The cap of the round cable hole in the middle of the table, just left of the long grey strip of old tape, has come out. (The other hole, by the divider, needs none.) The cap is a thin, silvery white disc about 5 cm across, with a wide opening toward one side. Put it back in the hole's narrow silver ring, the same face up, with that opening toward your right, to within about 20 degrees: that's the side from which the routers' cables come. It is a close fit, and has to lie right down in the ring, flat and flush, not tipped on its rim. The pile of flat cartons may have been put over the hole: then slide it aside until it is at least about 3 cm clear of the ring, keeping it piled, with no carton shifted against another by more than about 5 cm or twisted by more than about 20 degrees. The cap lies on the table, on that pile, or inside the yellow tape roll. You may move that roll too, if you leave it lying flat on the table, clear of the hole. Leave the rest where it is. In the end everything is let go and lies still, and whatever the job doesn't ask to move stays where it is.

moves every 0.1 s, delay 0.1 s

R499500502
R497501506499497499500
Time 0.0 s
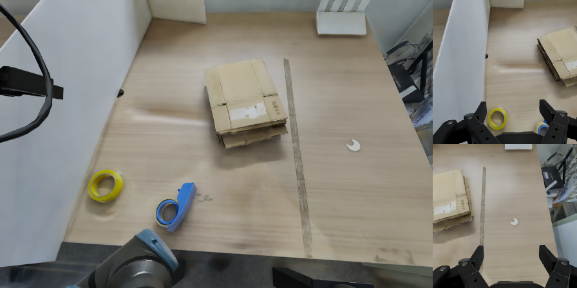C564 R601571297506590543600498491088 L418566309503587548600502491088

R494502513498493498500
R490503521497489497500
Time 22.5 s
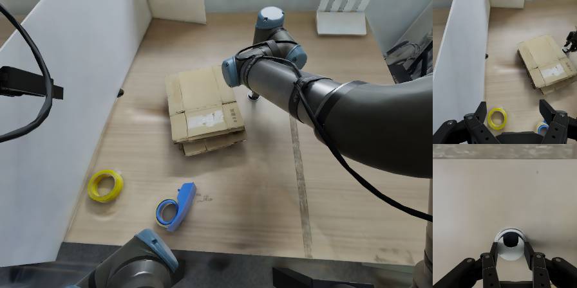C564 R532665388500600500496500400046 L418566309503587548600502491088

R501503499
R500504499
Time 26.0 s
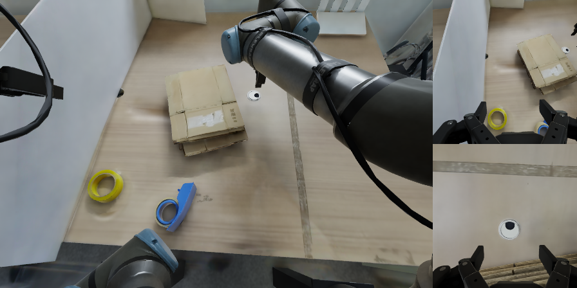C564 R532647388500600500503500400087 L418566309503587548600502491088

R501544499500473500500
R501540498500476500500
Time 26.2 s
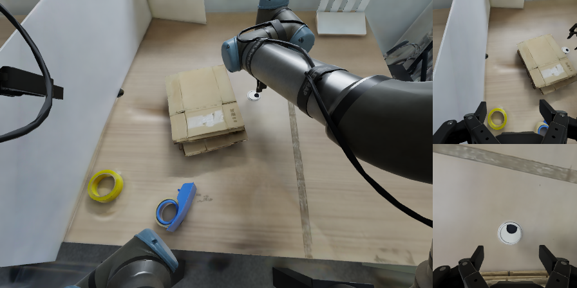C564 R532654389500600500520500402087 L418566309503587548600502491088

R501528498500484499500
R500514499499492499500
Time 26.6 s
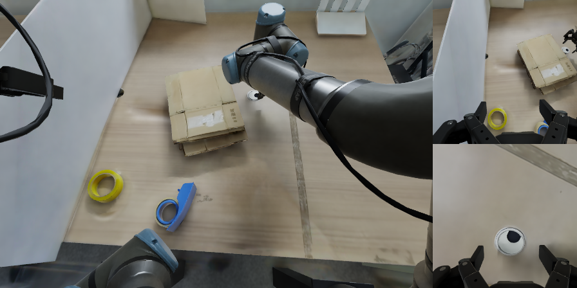C564 R532663388500600500538500408087 L418566309503587548600502491088

R500502500
R500502500
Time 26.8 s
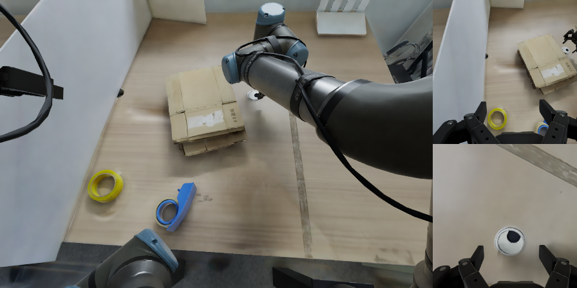C564 R532663388500600500538500408087 L418566309503587548600502491088

R500502500
hold
hold
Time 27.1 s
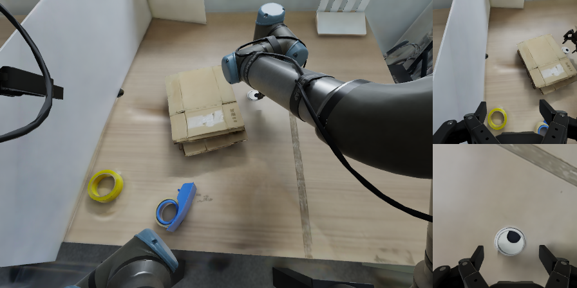C564 R532663388500600500538500408087 L418566309503587548600502491088

hold
hold
R500501500500500500471
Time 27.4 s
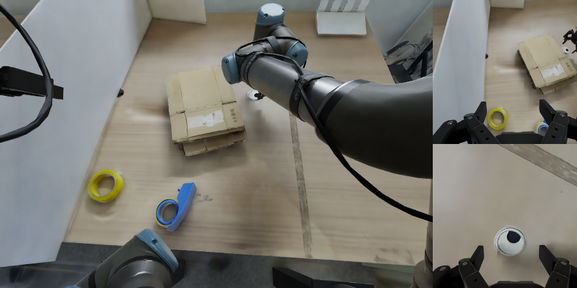C564 R532663388500600500538499408087 L418566309503587548600502491088

R500502500500500500471
R500503500500500500472
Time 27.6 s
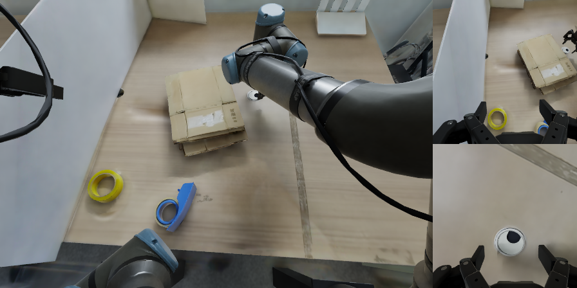C564 R532663388500600500538499408078 L418566309503587548600502491088

R500504500500500500489
R500504500
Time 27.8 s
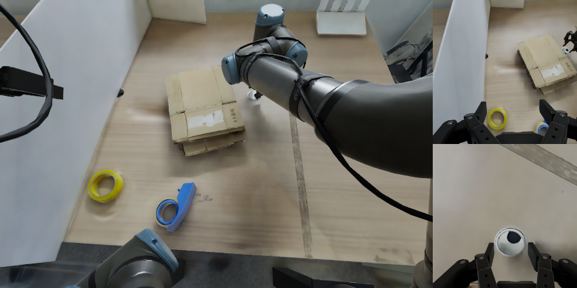C564 R532664388500600500538499408058 L418566309503587548600502491088

R500503500
R500503499
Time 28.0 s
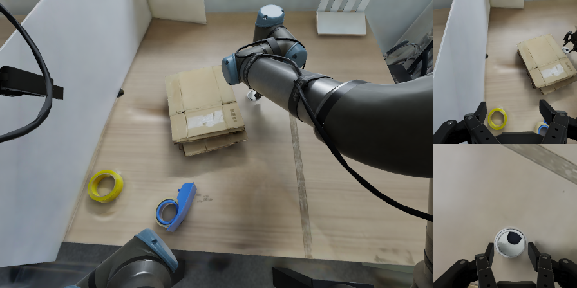C564 R532664388500600500538499408058 L418566309503587548600502491088

R500503499
R500504500
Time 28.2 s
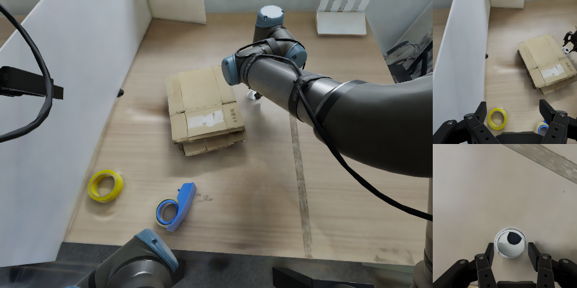C564 R532665388500600500538499408058 L418566309503587548600502491088

R500503500
R500503500
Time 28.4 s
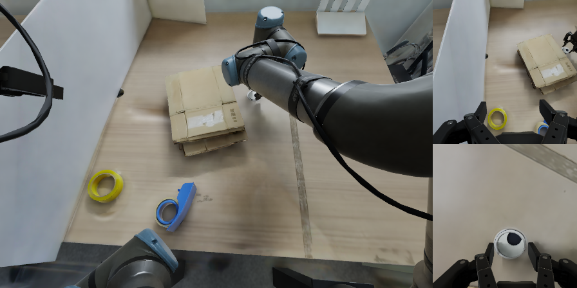C564 R532665388500600499538499408058 L418566309503587548600502491088

R500502500
R500503500
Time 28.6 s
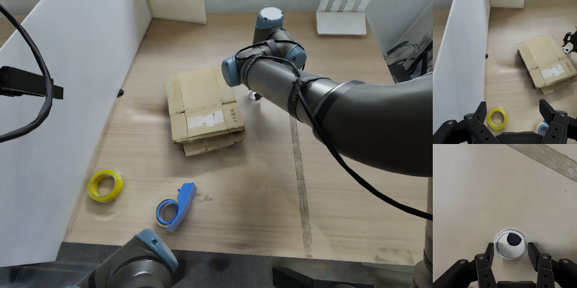C564 R532666388500600499538499408058 L418566309503587548600502491088

R500503500
R500503500
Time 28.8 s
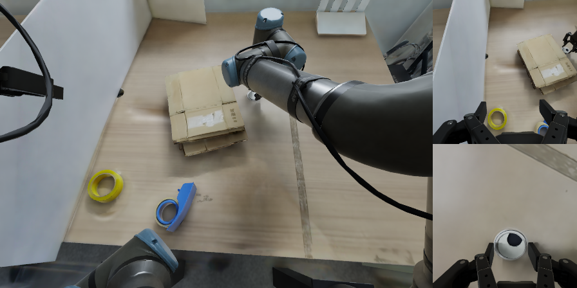C564 R532666388500600500538499408058 L418566309503587548600502491088

R500502500
R500502500
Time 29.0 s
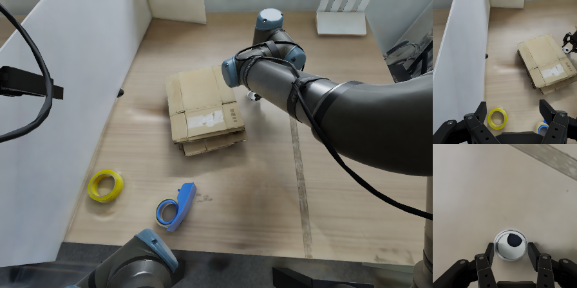C564 R532667388500600500538499408058 L418566309503587548600502491088

R500501499500500500486
R500501500500500500486
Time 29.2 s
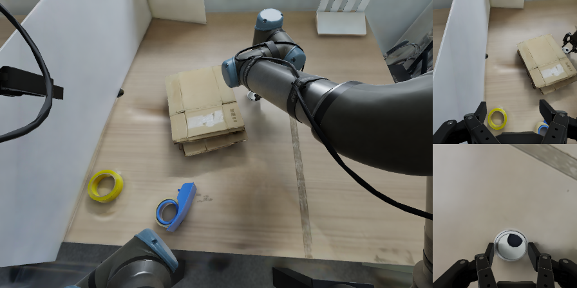C564 R532667388500600500538499408058 L418566309503587548600502491088

R500500500500500500487
hold
